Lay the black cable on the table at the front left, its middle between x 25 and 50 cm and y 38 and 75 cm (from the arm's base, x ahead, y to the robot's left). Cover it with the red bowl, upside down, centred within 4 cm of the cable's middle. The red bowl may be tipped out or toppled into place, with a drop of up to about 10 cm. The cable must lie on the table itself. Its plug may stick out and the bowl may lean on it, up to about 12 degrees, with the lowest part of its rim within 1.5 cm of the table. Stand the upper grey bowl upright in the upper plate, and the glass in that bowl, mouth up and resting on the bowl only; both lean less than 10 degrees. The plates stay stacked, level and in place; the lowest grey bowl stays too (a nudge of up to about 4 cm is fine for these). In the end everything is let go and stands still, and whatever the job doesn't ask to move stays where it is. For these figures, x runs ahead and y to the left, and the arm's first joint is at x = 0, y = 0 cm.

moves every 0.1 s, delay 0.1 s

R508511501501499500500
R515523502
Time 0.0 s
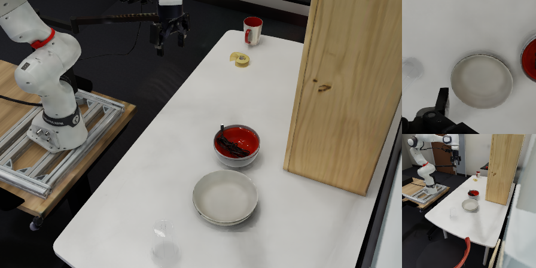C545 R475727570500598479564516575087e357667602

R523534503503498500500
R528542504503497500500
R530544505504497500500
R524534505503498500500
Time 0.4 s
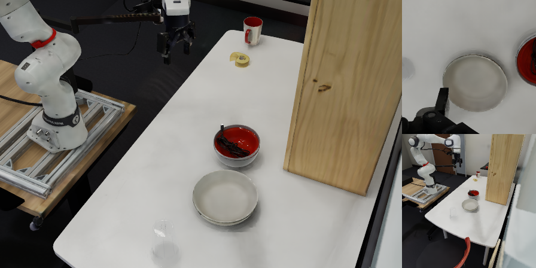C545 R481736570501598481562514577087e362666600

R523532506503499500500
R525532506503499500500
R528536506503498500500
R524531505
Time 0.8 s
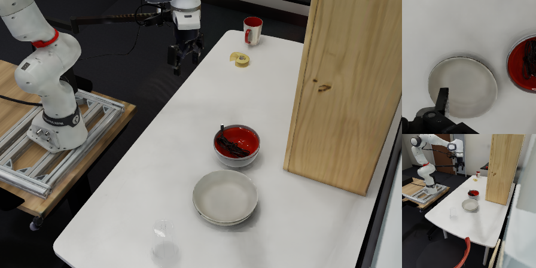C545 R487747571501599484560512579087e369664596

R524533503503499500500
R526534502502499500500
R529537502502498500500
R524531501
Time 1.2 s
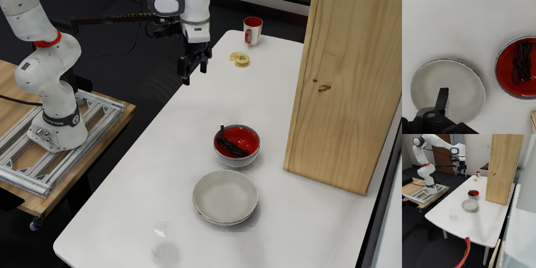C545 R494757573501599488558509581087e377664592

R526532500501498500500
R528533500501498500500
R532535500502498500500
R528529500
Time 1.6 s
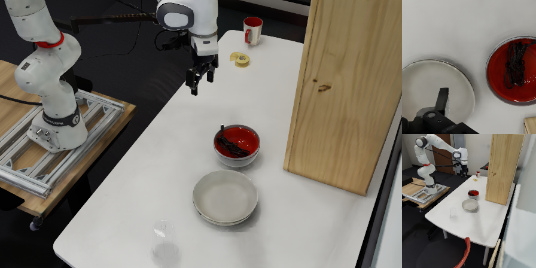C545 R500768574501600491556508583087e386664588

R529531500502499500500
R531532500502499500500
R533535500502498500500
R529529500
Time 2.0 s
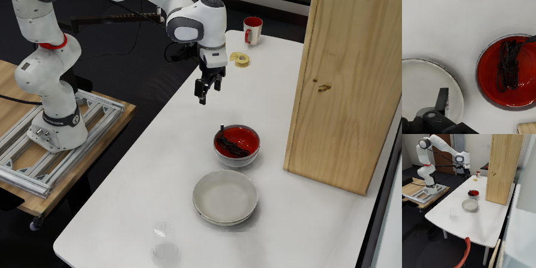C545 R506778575500600493554506584087e396666583

R531531500502499500500
R532533501502498500500
R534536502
R530531502502498500500
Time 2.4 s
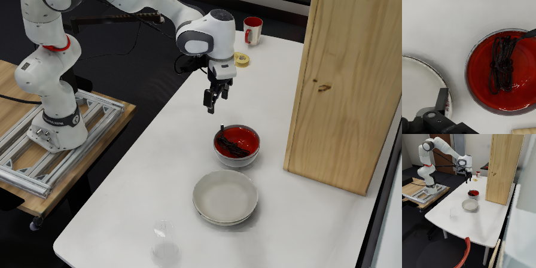C545 R513788575500600496552504585087e406669578

R530530503
R528527502502499499500
R527524501
R524522501501499499500
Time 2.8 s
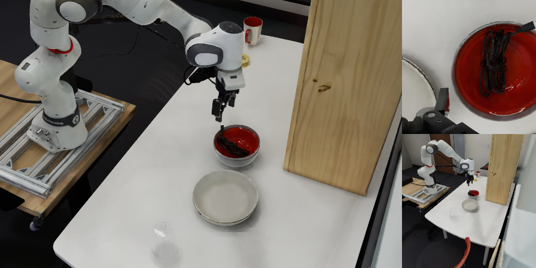C545 R519797576500600498550502586087e415674573

R521518500
R518513499
R516510498
R514508498499500499500
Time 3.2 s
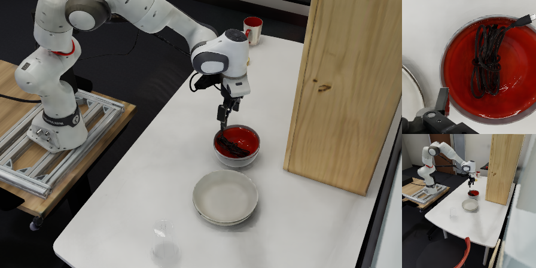C545 R523803577499600500549500587087e420678571

R513507498
R513508497
R513508497499499500500
R512507497
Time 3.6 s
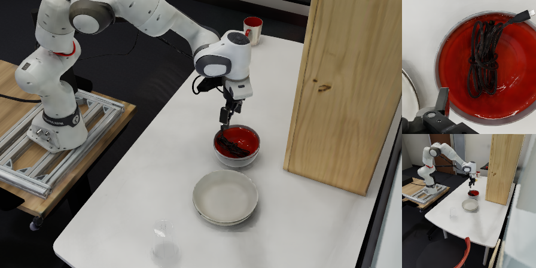C545 R525806578500600501549499587087e423680570

R511505497
R508502496
R507500496
R506499496
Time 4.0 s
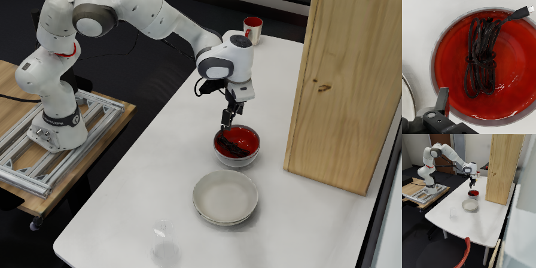C545 R526807578499600502548499587087e425682569

R505498496
R504499497
R502500498
hold
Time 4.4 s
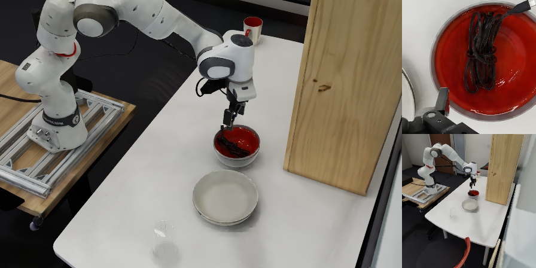C545 R528807577500600500548500588087e425682569

hold
hold
hold
hold
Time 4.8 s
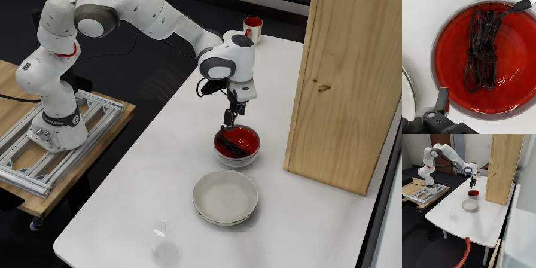C545 R528807577500600500548500588087e425682569

hold
hold
R501514498503502504475
R503528497506504509475
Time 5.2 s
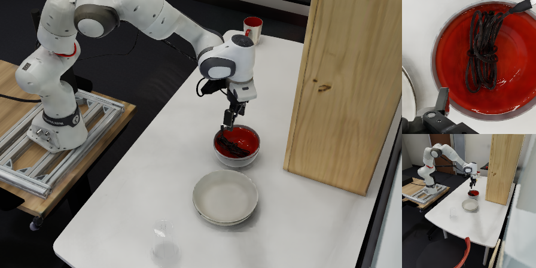C545 R528807577499600500548500588086e426683569

R506538496508505511478
R508547498509505511488
R509551501509504510500
R507553504509504509500
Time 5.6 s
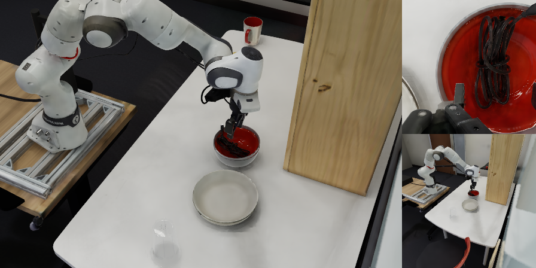C545 R527817574489599504552503586062e432690566

R505552507507503506500
R502551509506502503500
R501541510505501501500
R503531509503500499500
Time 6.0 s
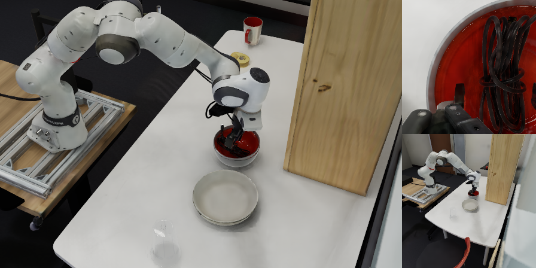C545 R526833575481598509554503584062e440700563

R504522507503500498500
R506512504502500497500
R506506503502500497500
R507502502501500497460
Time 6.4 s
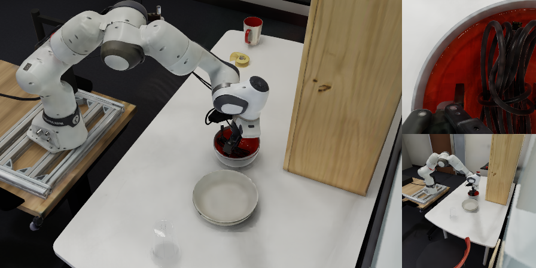C545 R525840576480597510554503584062e443704562

R507501501501500497460
R506501502501500497460
R505502501501500497460
R504502501501500498460
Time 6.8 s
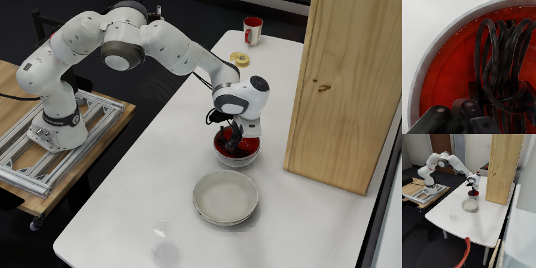C545 R526839577481598510554502584041e443705563

R502502501501500498460
R501502501502500499460
R500502501
R500502501
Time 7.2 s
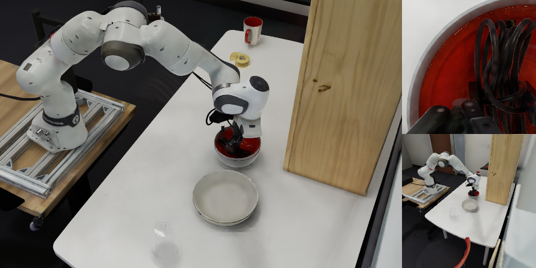C545 R527840576482598510554501584041e443705563

R499502501
R499502501
R499502502
R499502501
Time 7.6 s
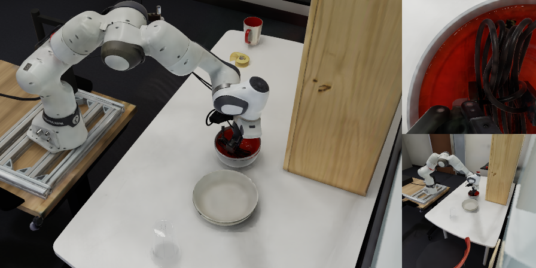C545 R527840576482598511554501584041e443705562

R499488501
R499475502
R499453501
R498433501
R495430500
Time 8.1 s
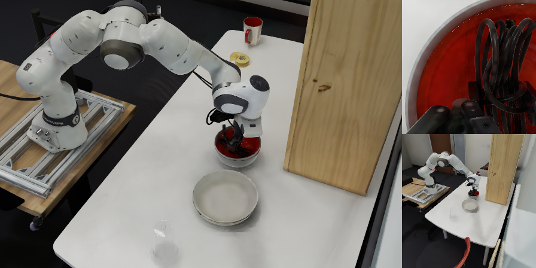C545 R529836577484598512554499584041e442703563

R490435500
R486454500
R484472501500499503490
R483484501500499504490
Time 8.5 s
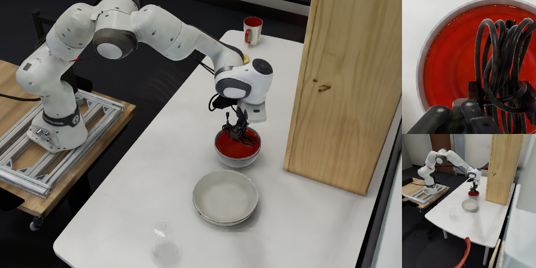C545 R531822577486598511554498584041e438696564

R484489501500500504490
R485489501500500503490
R487488501500500503490
R489487500
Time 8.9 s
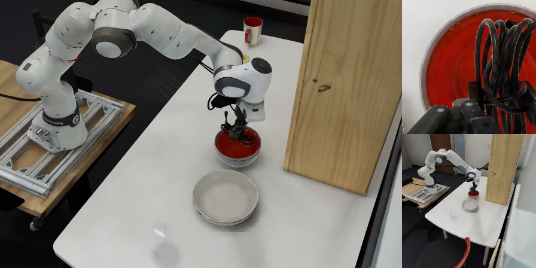C545 R529821577484598512554499584041e437695564

R492489500
R495493500
R497498500
R499501501
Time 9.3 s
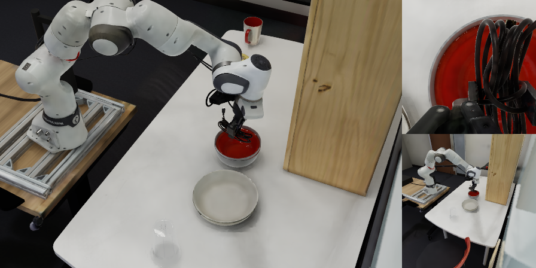C545 R527818577483598511554500584041e435693564

R501503501
R502502500
R503502500
R503502500
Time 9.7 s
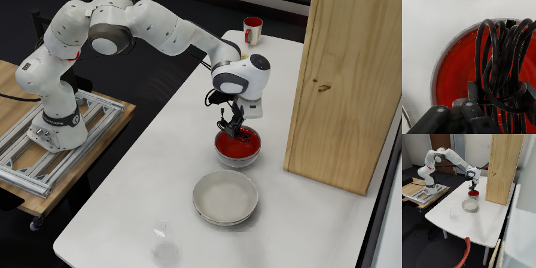C545 R526818577482598511554500584041e435693564

R503502500
R503502500
R503502500
R503502500
R503502500
R503502500
R503502500
R503502500
R503501500
R503501500
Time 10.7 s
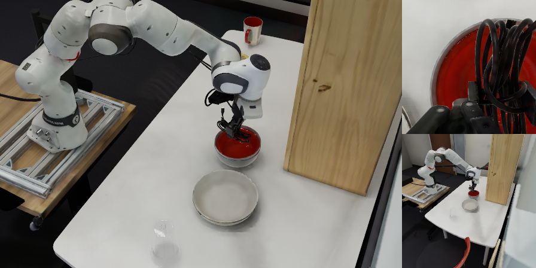C545 R526818577482598511554500584041e435693564

R503501500
hold
hold
hold
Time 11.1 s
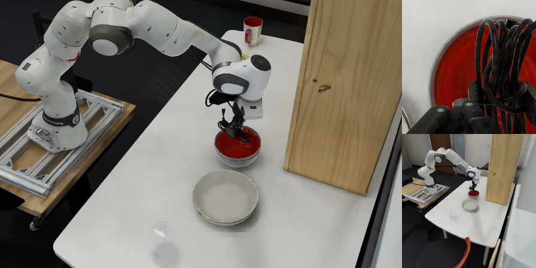C545 R527818577482598512554500584041e435693564

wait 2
R497499512499499499490
R495499523498499498490
R492500536497499496490
R487499544496499495490
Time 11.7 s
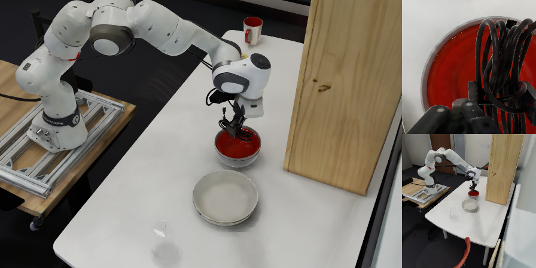C545 R528819580484598512554499584041e436693565

R482497546495499495490
R482494531495499496490
R481494529494499496490
R481495529494499495490
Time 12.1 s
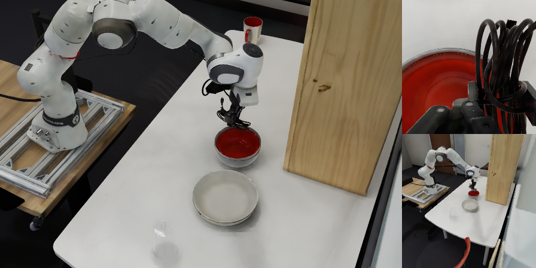C545 R527820595488599510554498584041e435691570

R480497534493499494490
R481497528494499496490
R480501529494499496490
R482505529494500495490
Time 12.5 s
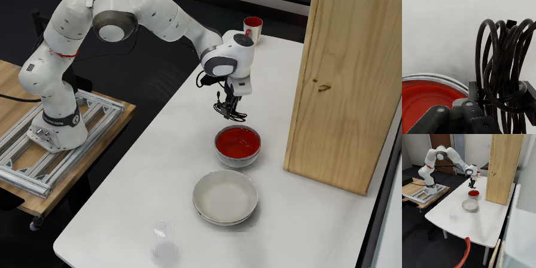C545 R524821607493599507553498585041e434689575

R482509531494500494490
R484508524494500495490
R484509524494499495490
R486511525494499494490
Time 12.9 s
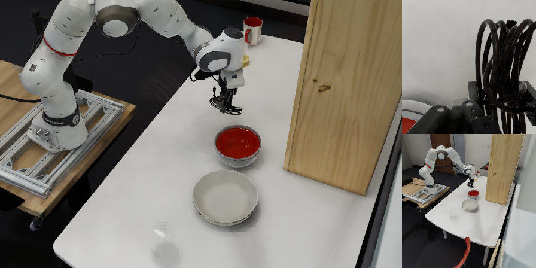C545 R521825618497600504553498585041e435689581

R486514529494499494490
R487513524495499495490
R488518525495499496490
R490523524496500496490
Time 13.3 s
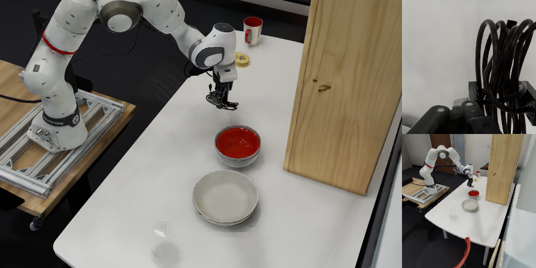C545 R518828628502600500552499585041e435689587

R491528526496500495490
R493523518497500496490
R494528515497499497490
R496533511497499498490
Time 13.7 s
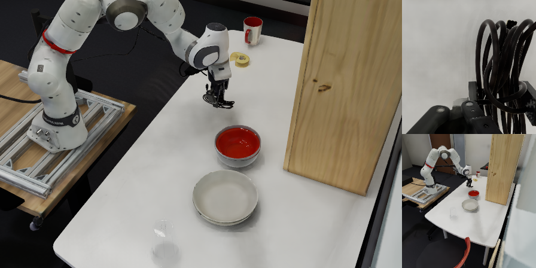C545 R515835637506600498552499585041e437693593

R500528506
R501525503
R503520500
R504512497
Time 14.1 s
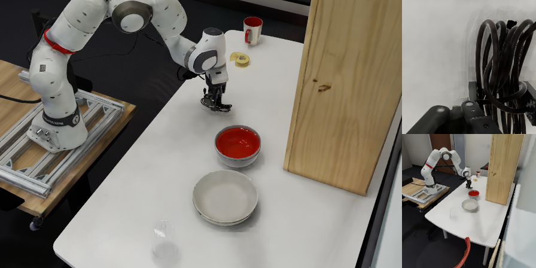C545 R513843640506600496552500585041e440697596

R504507496
R503503496499500499524
R503501496499500499524
R502500496499500499524
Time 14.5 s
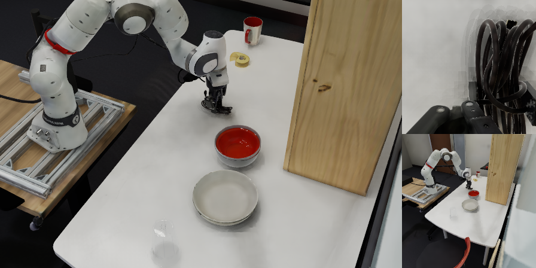C545 R514846640506600496552500585044e442699597

R501500496499500499517
R500501497499499499508
R499501498
hold
